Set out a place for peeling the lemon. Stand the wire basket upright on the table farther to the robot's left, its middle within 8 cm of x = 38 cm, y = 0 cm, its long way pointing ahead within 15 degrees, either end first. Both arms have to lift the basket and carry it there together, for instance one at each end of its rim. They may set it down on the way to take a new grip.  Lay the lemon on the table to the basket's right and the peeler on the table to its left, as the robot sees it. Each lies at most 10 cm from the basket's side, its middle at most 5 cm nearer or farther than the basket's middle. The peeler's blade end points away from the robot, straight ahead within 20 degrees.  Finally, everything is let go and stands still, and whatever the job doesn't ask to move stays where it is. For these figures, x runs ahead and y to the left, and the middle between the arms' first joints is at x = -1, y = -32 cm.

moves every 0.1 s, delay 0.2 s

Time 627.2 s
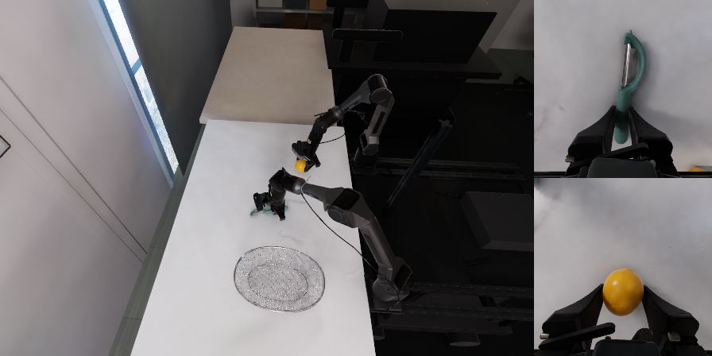C552 R542746461476596487454500589057 L509749402495600505473493596021

R500499500500500500460 L500499500500500500480
R500494501500500500460 L500491500
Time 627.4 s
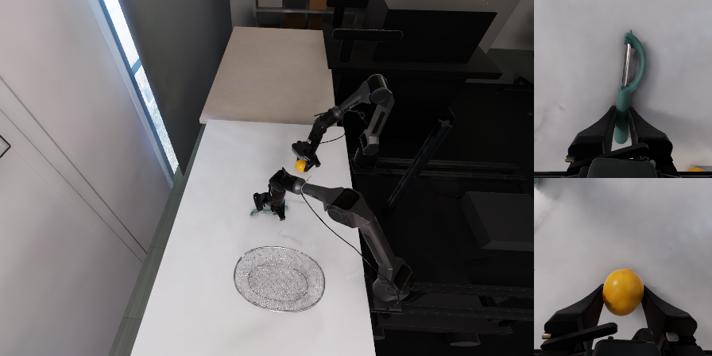C552 R542746461476596487454500589056 L509749402495600505473493596021

R500488500 L500483500
R499480498 L500469497
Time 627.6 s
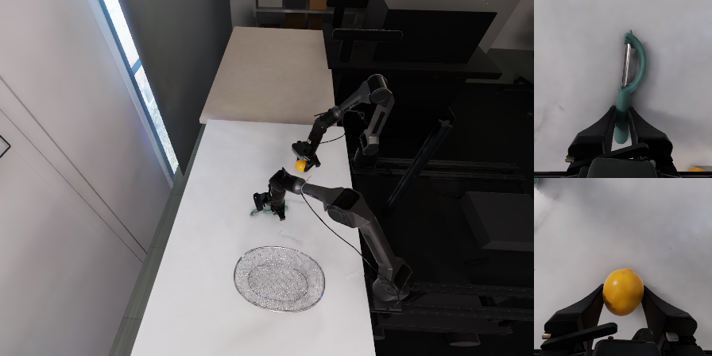C552 R542746461476596487454500589056 L509749402495600505473493596021

R497472496 L499457496
R493471493 L498455493501501501490
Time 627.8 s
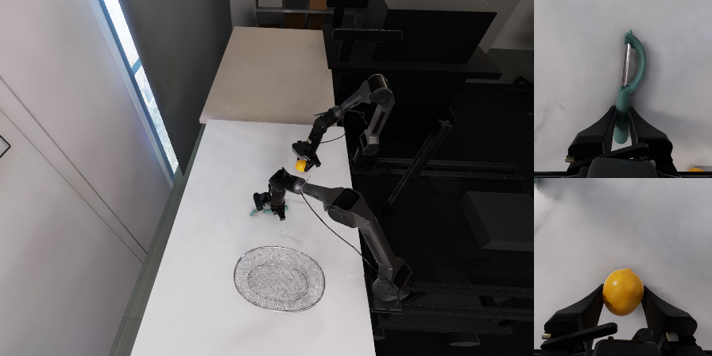C552 R543746461477596487454501589056 L509748402496600505473494596021

R493474492 L497460491
R494482494 L497474492
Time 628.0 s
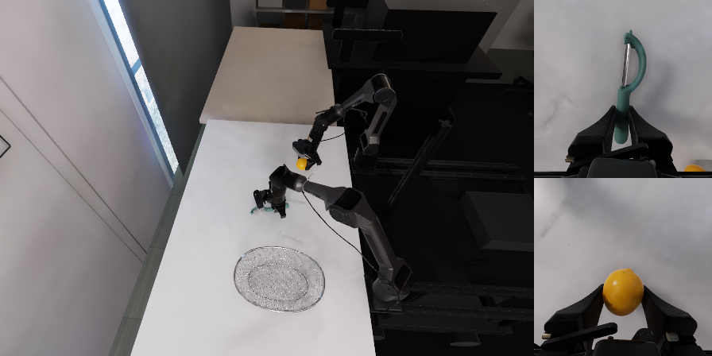C552 R543742460478597487455502589056 L510742402496600505473494596021

R495488497 L497484494
R495492499 L497490497
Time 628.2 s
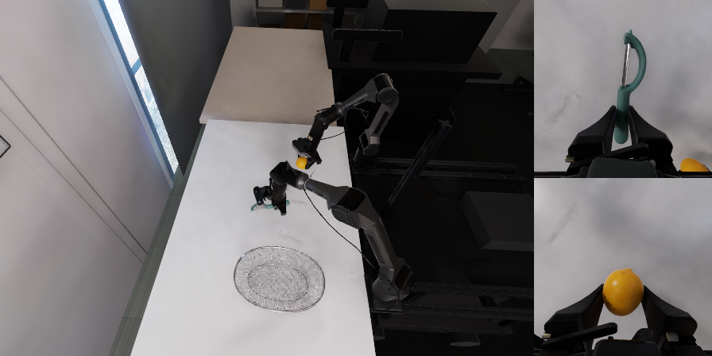C552 R542739459478597487455502589056 L510737401496600505474494596021

R495492500 L497491499
R495492500 L497491499
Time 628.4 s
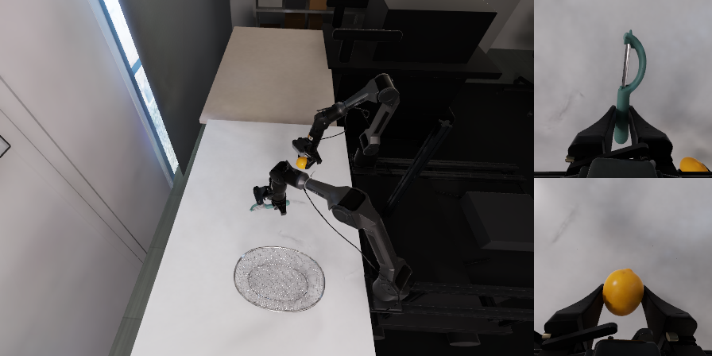C552 R542739458478597487455502589056 L510736401496600505474494596021

R495492500 L497491499
R496494500 L497492499
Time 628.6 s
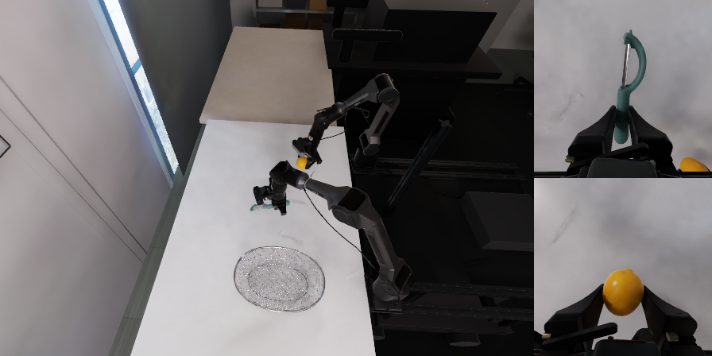C552 R542738458478597487455502589056 L510736401496600505474494596021

R497496500 L497495499
R499498500 L499498499
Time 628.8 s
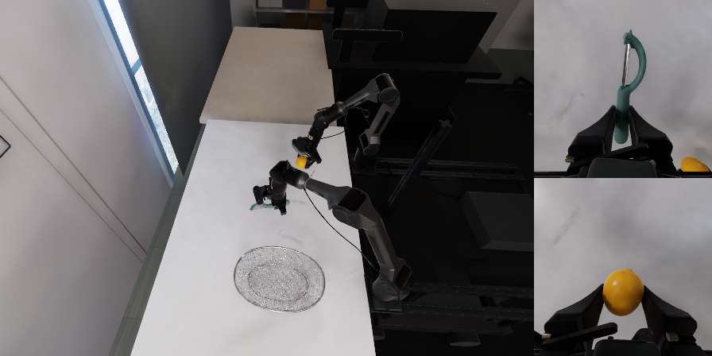C552 R541737458477596487454501589056 L509735400495600506474493596021

L500499500
hold
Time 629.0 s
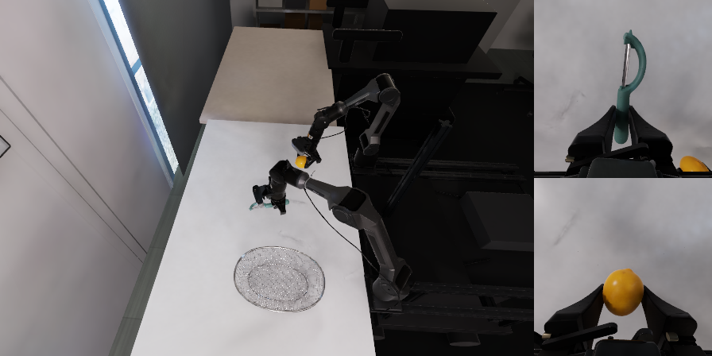C552 R541737458476596487454501589056 L509734400495600506474493596021

hold
hold
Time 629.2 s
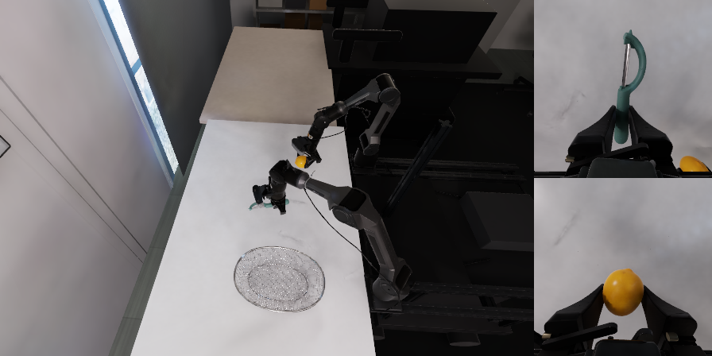C552 R541737458476596487454501589056 L509734400495600506474493596021

R497499490500499500490 L501492487
R493497480 L501484474500501500490
R489495468500498500490 L501477455500502500490
R487496461 L501474442
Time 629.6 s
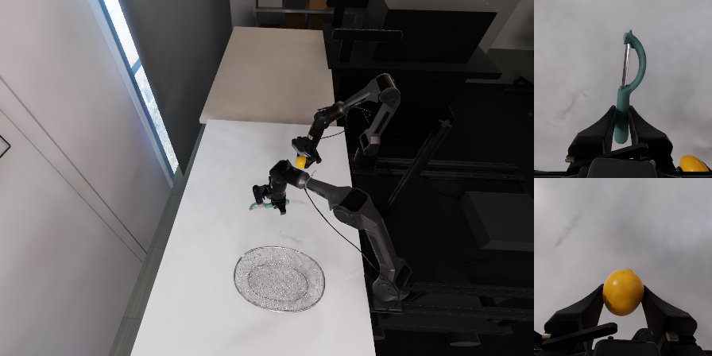C552 R541736456476596487454501589056 L509732399495600506474493596021

R486498455500498498490 L502480433500503500490
R485498452 L503486430500504500490
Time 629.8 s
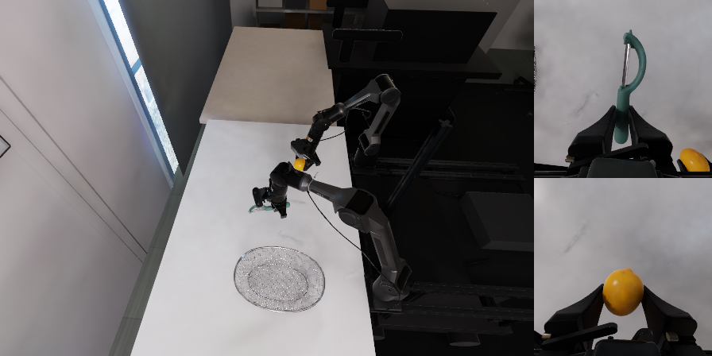C552 R538734451475596486452500588056 L509727391495600507475492597021

R485499450500498498490 L504495429500504499490
R485500450501497498490 L502500430500505500490
